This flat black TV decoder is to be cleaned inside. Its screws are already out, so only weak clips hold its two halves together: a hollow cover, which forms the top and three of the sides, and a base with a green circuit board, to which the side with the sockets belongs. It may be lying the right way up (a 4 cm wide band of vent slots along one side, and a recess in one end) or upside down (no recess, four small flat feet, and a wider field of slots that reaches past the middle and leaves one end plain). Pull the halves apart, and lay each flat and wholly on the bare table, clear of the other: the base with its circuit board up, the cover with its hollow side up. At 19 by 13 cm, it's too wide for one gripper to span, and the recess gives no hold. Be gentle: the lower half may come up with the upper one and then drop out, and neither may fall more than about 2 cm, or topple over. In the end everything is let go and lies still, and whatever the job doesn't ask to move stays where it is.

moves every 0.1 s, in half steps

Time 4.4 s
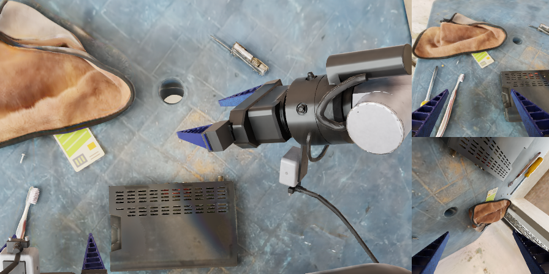C578 R497729308426567504444441442104e598676255 L446730267500560580600499501104e451664150

R507504495467522501500e508488512
R507504495469520502500e506488511
R509504498471518500500e506490511
R508504500473518501500e504490511
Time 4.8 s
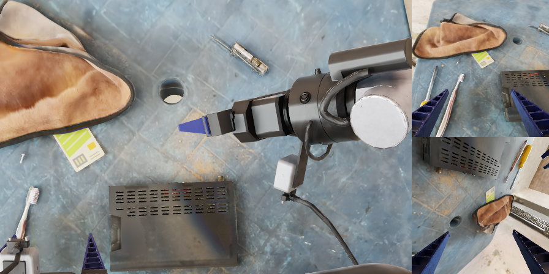C578 R498730307425567499437429467104e599674258 L446730267500560580600499501104e451664150

R506502499476516499500e504490509
R506504499478514499500e504492509
R506502499480514500500e505492507
R508504500484512499500e505492505
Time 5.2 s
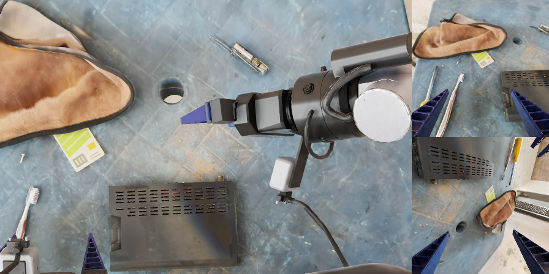C578 R499730306425566496435425487104e600672259 L446730267500560580600499501104e451664150

R506502499486510499500e503494505
R504502501490508500500e501496504
R504502501492504498500e501496504
R504502501e502498502
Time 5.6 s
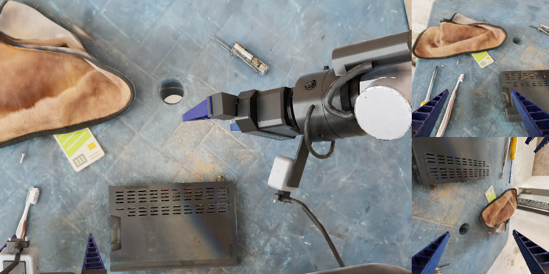C578 R500730306425566495434425497104e600671260 L446730267500560580600499501104e451664150

Re502498500
hold
hold
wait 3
R501506496496498491460
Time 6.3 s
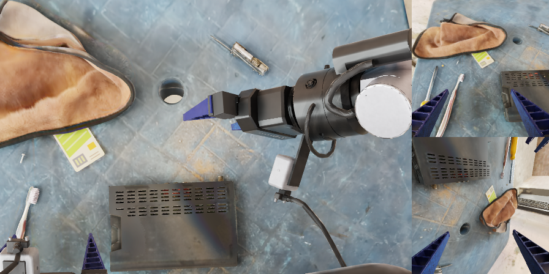C578 R500730306426567494433426498097e600671261 L446730267500560580600499501104e451664150

R504514493491496484460
R505522487484492470460
R506530481478488459460
R500526480479486455473
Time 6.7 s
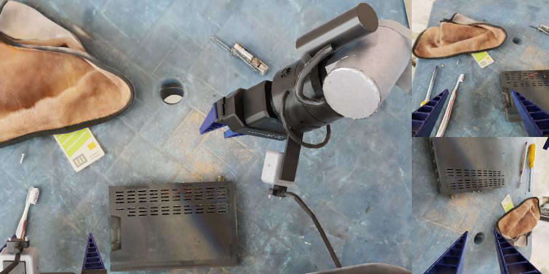C578 R502736303445581480417444502038e592667271 L446730267500560580600499501104e451664150

R504530480479486453489
R506532481481486453500
R506532483481488453500
R508530481481490451500
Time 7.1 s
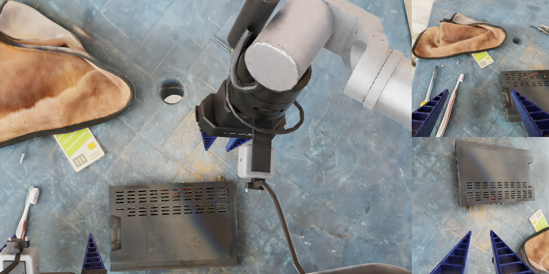C578 R503742298477590463403475500032e572662281 L446730267500560580600499501104e451664150

R506530481483490452500
R507524487488492461500
R506516491492494472500
R507510497495498485500
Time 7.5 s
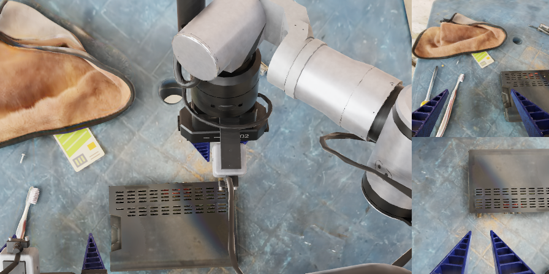C578 R504746296501590455400499495032e551659283 L446730267500560580600499501104e451664150

hold
hold
hold
hold
R499516485
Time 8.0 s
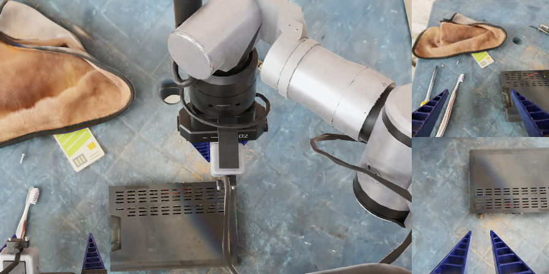C578 R505747296502589455400500495032e549659283 L446730267500560580600499501104e451664150

R501530478
R502526480
R501522486
R499522487
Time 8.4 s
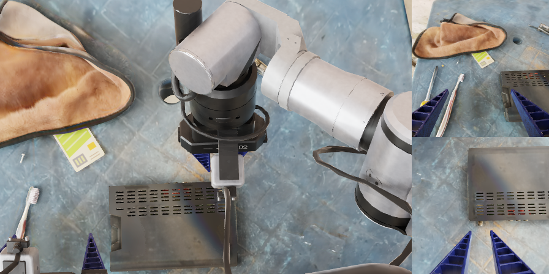C578 R505752292502589455400500495032e550661281 L446730267500560580600499501104e451664150

R501522486
R502518490
R502516490
R501508494
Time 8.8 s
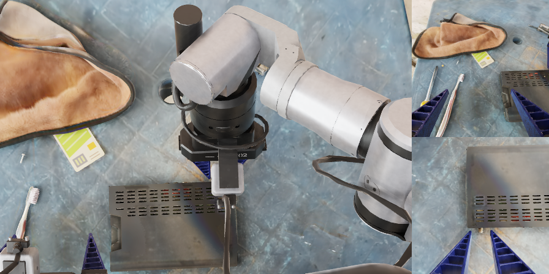C578 R505755290502589455400500495032e549663280 L446730267500560580600499501104e451664150

R501508494
R499512494
R500514492
R501512494
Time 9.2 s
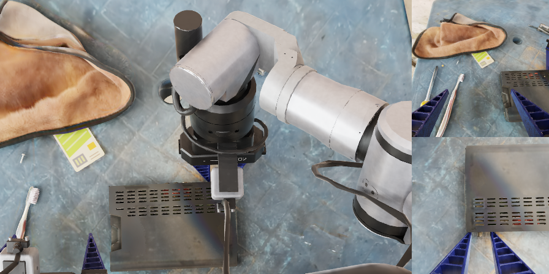C578 R505757289502589455400500495032e549664279 L446730267500560580600499501104e451664150

R501506496500500500468
R500502498500500500468
R500502500500500500482
R500502500500500500492
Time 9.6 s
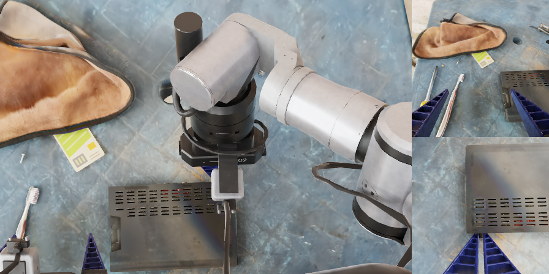C578 R505757289502589455400500495009e549664279 L446730267500560580600499501104e451664150

R500502500500500500492
R500502500500500500492
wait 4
R500488500 L509496508502500488460
R500474500 L516492513503500476460
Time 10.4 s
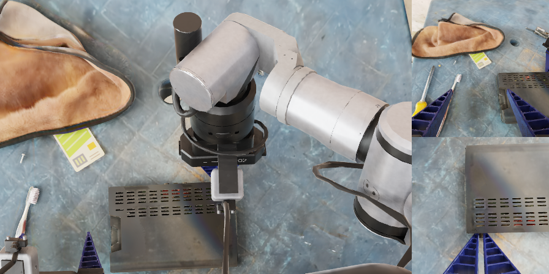C578 R505757289503589455400500495009e550664279 L447729268502560580600495501090e449664150

R500452500 L523486525504504462466
R496436499 L532482533506504452486
R493434505502494509492 L531480537504504450495
R491438506505490515492 L532482535501506447500
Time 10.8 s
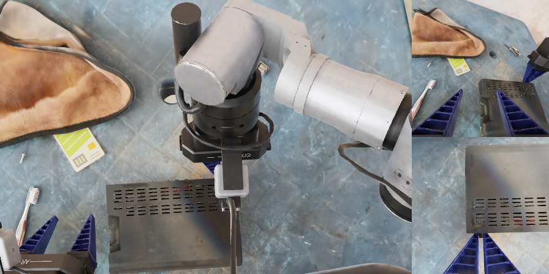C578 R505745289501590456400498493009e558661283 L455725275526552582590457498057e427663158

R490448508509480524492 L533482537499508447500
R488456510512472533492 L534484536494508448500
R489460512515470536492 L536484534492510449500
R489460512515468536492 L539488530493512456500
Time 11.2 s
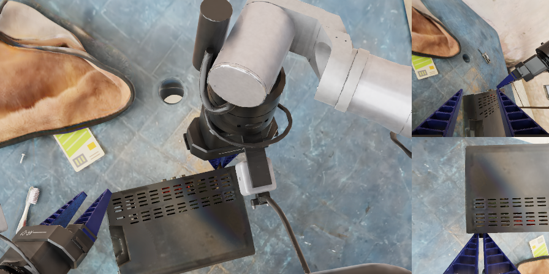C578 R504737292489593464406478472009e570660284 L463720282549539578566425496057e400655180

R491474504510482522492 L513500515493508474500
R491474506510484520492 L517494516492510472500
R493480505509486514492 L514494513492508478500
R494474511512482519492 L522488523494512472500
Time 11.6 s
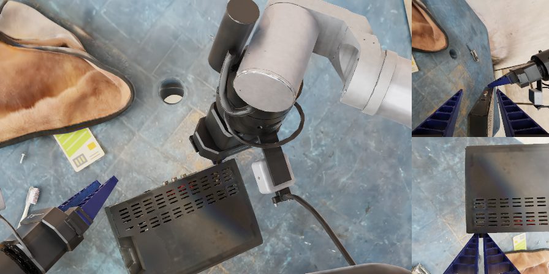C578 R503733293481593469414469459009e578659283 L467719286560532573549413498057e391647203

R490464510519472528492 L531486527485514456500
R493458515522470531492 L533482537483518452500
R489458512525470530492 L535482538481520453500
R489460514525470530492 L535484536481522455500
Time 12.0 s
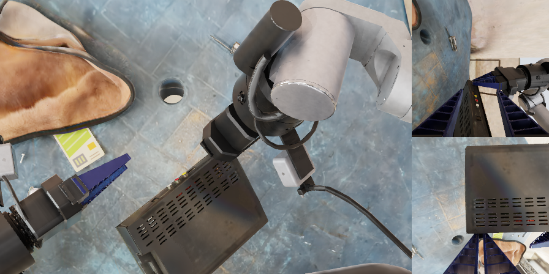C578 R501727296469592477431462438009e586658281 L473715291576518563519402506057e392649218

R489460514527468528492 L534482536480522459500
R491460514529470526492 L534484536478524461500
R491460514530470525492 L533484537478526461500
R491460512530472523492 L533484537475526462500
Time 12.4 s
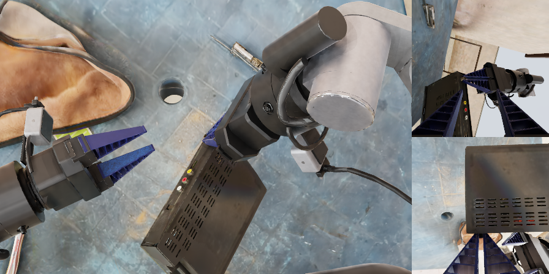C578 R500719298457589488455467417009e594657278 L481710298588501547489403523057e401656234

R489460514532472523492 L525490530481522474500
R491460514534472523492 L518494522487516483500
R493462515537474520492 L506500511493508493500
R491460514537474518492 L501500504
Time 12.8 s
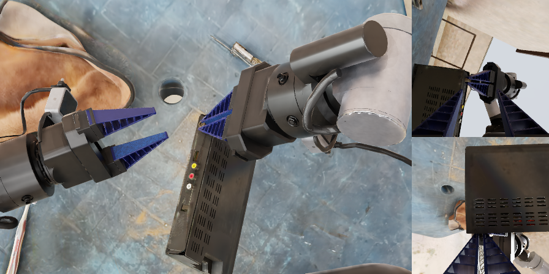C578 R498711302443582500481487403009e602656274 L485708303593491536478409535057e410662243

R489460512537474518492
R493460515537474518492
R493460513540476516492
R491460514542478515492
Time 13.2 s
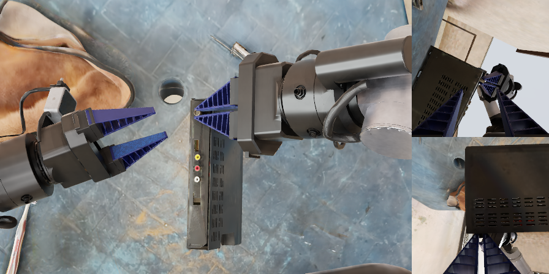C578 R496704304433574511499515401009e607654270 L485708303593491536478409535057e410662243

R491460512542478513492
R493460515543480511492
R493460515543480511492
R491460514545480509492
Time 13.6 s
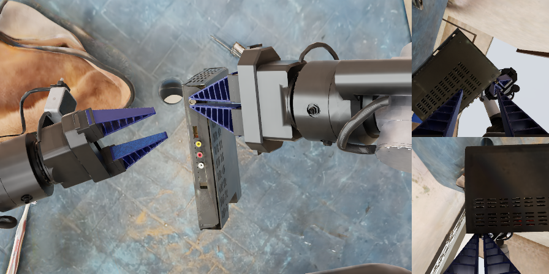C578 R495697307425563522512545412009e611653267 L485708303593491536478409535057e410662243

R493464515545484507492
R491466512545484507492
R491476512545484507492
R493484513546486505492 Le500508492
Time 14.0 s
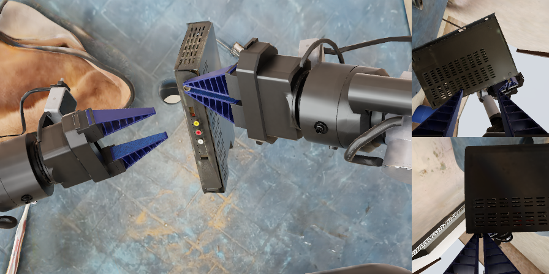C578 R493692310420551531518570431009e613653265 L485708302593491536478409535057e410662243

R494494511546488503492 Le500508492
R491496512546490503492 L497500504
R492498509536492503492
R496498507526496501492
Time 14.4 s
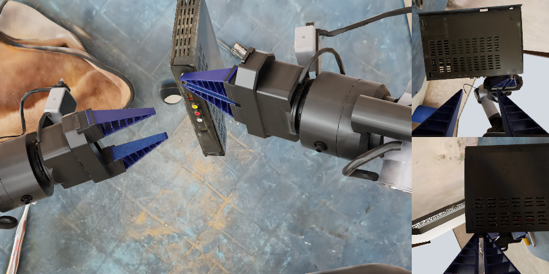C578 R492692312417538540522589460009e614657261 L485708302593491536478409535057e410663242

R497496505514498501492
R497494504
R498494502
R498494502
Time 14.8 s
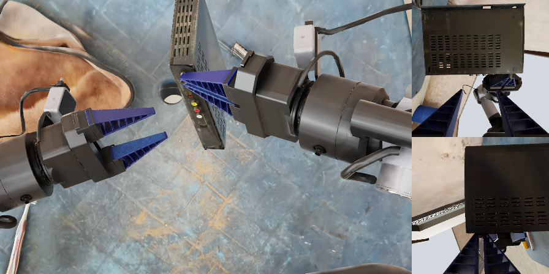C578 R492692313416537541522590463009e613658260 L485708302593491536478409535057e410663242

R500494502
R498494502
R498494502
R500496502
R500496502
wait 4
L521500508500498500500
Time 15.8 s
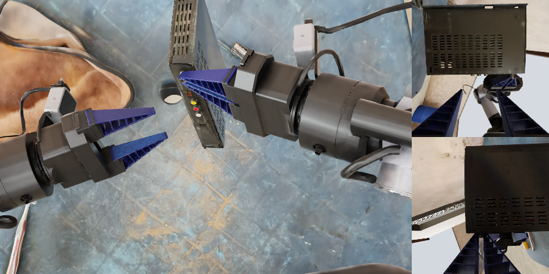C578 R492691313416536541521591464009e613658260 L485708302593491536478409535057e410663242

L536498514500496500500
L533492509
L523492509500498500500
L522494511
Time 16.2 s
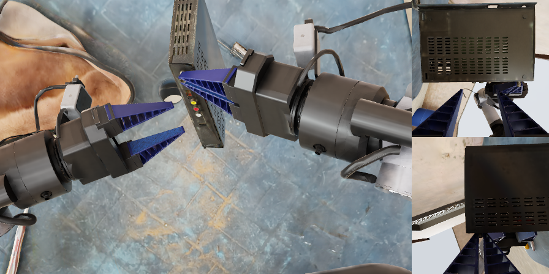C578 R492691313416536541521591464009e613658260 L491709305592493538478409535057e411663242

L523492509
L521494508
L517494508502498498500
L509494506
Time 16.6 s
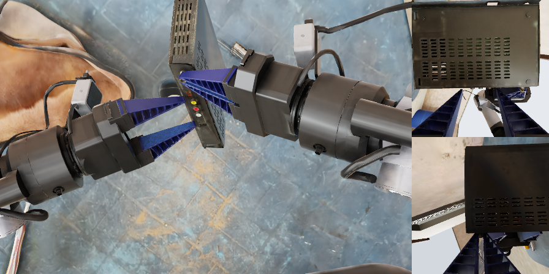C578 R492691313416536541521591464009e613658260 L495708306592492539478409534057e412664243

L507496504
L509498504
L511496504
L511496506
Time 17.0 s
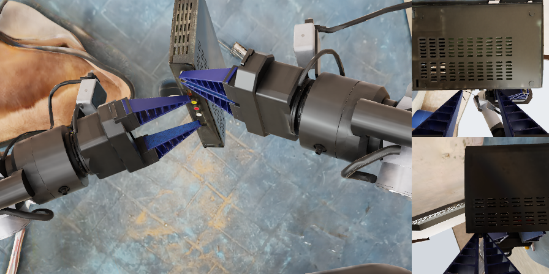C578 R492691313416536541522591464009e613658260 L497708307592492539478409534057e413664244

L509494506
L505494505500500500460
L501496504500500500460
L499496504500500500460
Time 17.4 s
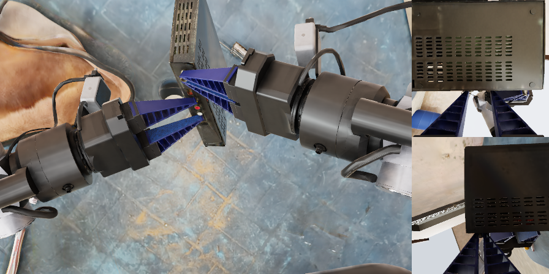C578 R492692313416536541522591464009e613658260 L498708307592492539477409535037e413664244

L498500502500500500464
L498500502500500500464
L498500502500500500464
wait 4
R498500498498500500523
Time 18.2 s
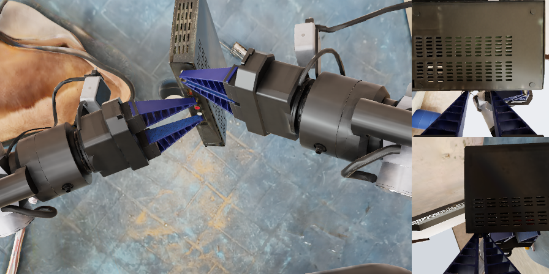C578 R492691313416536541521591464011e613658260 L497708307592492539478409535037e414664244

R498500498500500500523
R500502500500500498517
R505506505 L502494498
R503504505 L502494498
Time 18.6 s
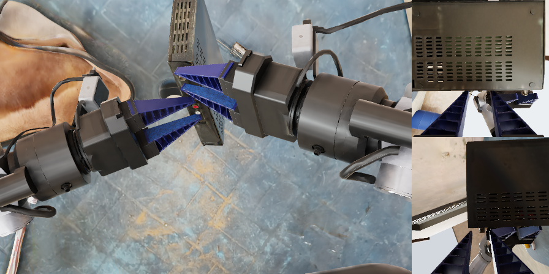C578 R491691312416536540521591463030e613658260 L497708308592493539478409535037e414664244

R504504503 L502496498
R504502503
R517496495
R530488486
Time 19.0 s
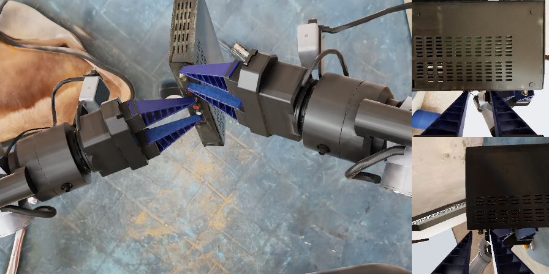C578 R494691312417537541522590463030e616655259 L497708307592492539478409535037e413664244

R553476472 L501506494504496509490
R569468463 L500512490509494518490
R579476463 L499518477512494531490
R581484466 L500524471514494540490
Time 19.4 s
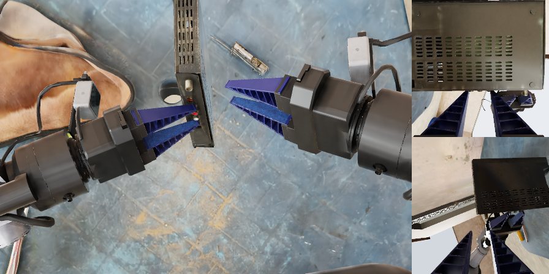C578 R508685306416536541521591464030e626641252 L497712305590506543493404527037e407660241

R566494477 L501524465515496544490
R546502483 L503524464515496544490
R526518485507494493540 L503522466515498544490
R513532484517490487540 L503524466513502544490
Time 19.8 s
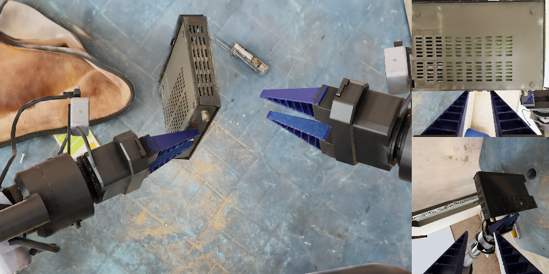C578 R517687303416537540526591469054e629629249 L496718299583530547526405516037e399654234

R512550482529482479540 L503524468513504544490
R513564476536476473524 L503524468513504544490
R515570477539474469512 L503524468513506546490
R513570476537474471500 L500522469511508545490
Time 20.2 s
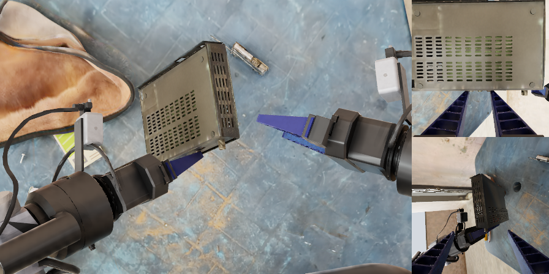C578 R519697299417542537544590496087e629631250 L495724294572550549553416508037e397653229

R513570476537474471500 L500522469509510545490
R513570476539472471500 L500524469509512547490
R515570475538470473500 L506524469507516544490
R515570475538470473500 L506524469507516544490
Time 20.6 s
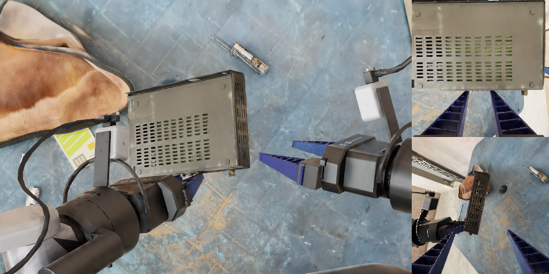C578 R523713294420550533560571537087e628636251 L494730287553571547581442497037e400654234

R515570477536470475500 L502528470505518546490
R514570474536468475500 L503530468503520546490
R515570475536466473500 L500532469501520545490e551530547
R514570474536466475500 L500534469499520545490e560536545
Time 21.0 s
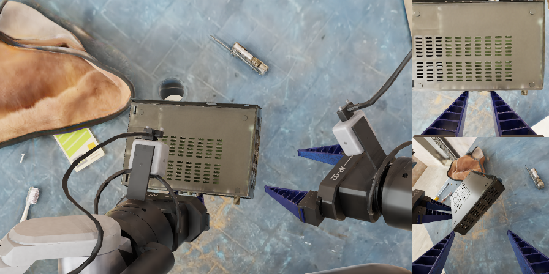C578 R526727289423556529558545568087e626641251 L494737281532585542595472484037e409658244

R513570476535466477500 L500534469495520544490
R515572475535464477500 L497536475495520544490
R516572473535464477500 L498544481497516534490
R515570475535464477500 L497550487497512524490
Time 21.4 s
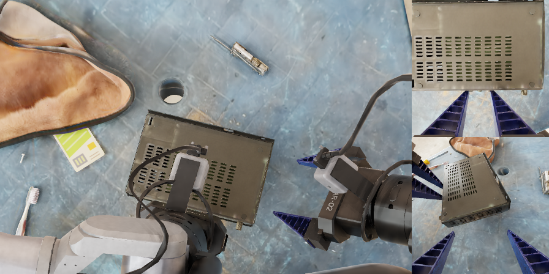C578 R528740285425561525544517588087e624646252 L494744276515592536596494474037e421663253

R513556478526470483500 L491556494499506514490
R510544484519478488500 L494556501
R504522493509490494500 L494546501e504528478
R501508494 L496532499e502522480
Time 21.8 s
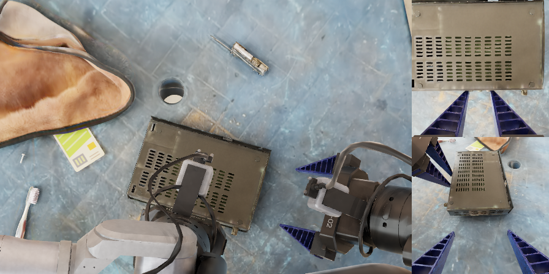C578 R530748282427565523530500595087e623651251 L493755275511593535596500471037e425668251

L500518502
L500512502
L498506500
L498504498
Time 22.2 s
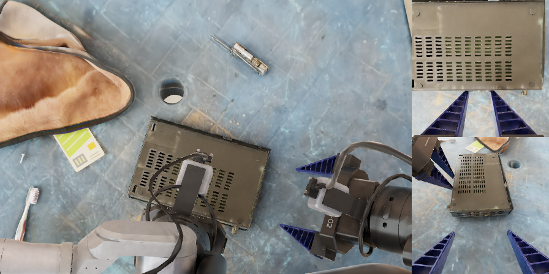C578 R530748282427565523530500595087e623651251 L493756276511593535596499471037e425669250

L498504498
L498504498
L496502497
L496502497
L498502498
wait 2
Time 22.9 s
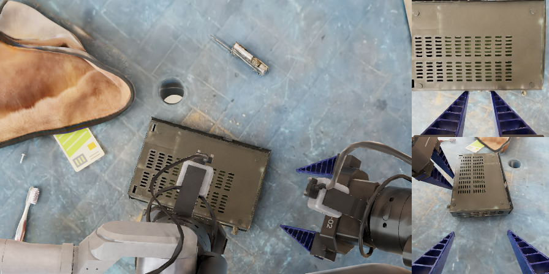C578 R531749282427565523530500595087e622651251 L493757275511593535596500471037e426669250

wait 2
R485518503
R474532507
R476526507
R481520510
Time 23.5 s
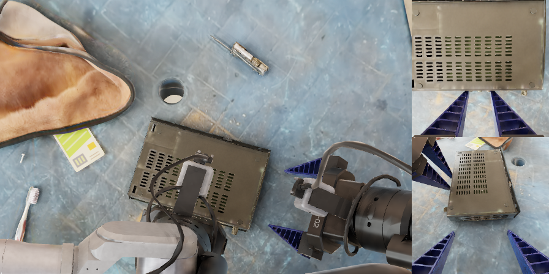C578 R526753282427565523530501595087e619656253 L493757275511593535596500471037e426669250

R482516509
R482514509
R486512507
R489508506
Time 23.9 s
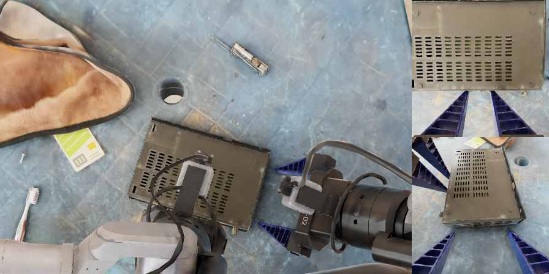C578 R523756283427565523530501595087e616659254 L493757275511593535596500471037e426669250

R493506505
R491504506
R488504508
R486502507
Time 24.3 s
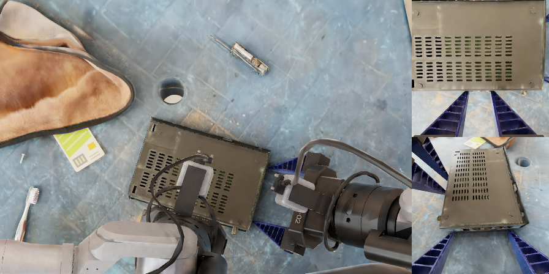C578 R521757284427565523530501595087e615660255 L493757275511593535596500471037e426669250

R493500505
R495498503
R497498504
R497498504
R497498504
R497498504
R497498504
R497498504
R498498502
R498498502
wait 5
R496498501
R493498503
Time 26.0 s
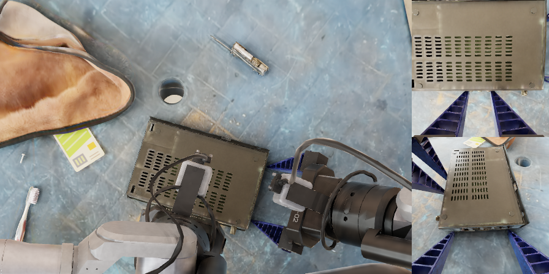C578 R520758284428565523530500595088e614661256 L493757276510593535596501471037e425669250

R496498501
R496498499
R496498499 L503500496
R496498499 L503500496
L503500496
L505500497
L505500497
L505500497
L503500496
L503500496
L505500497
L505500497
L505500497
L505496497500500498490
L505494497501500494490
L505490497504502493490
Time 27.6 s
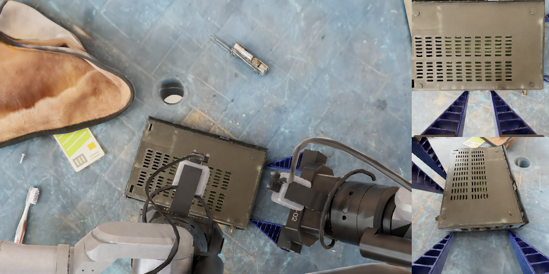C578 R520757285428565523530500595088e614661256 L492756276512592536596499472037e424669249

L505488497504502491490
L507484495504502493490
L505484495
R516496493 L502486482500500502490
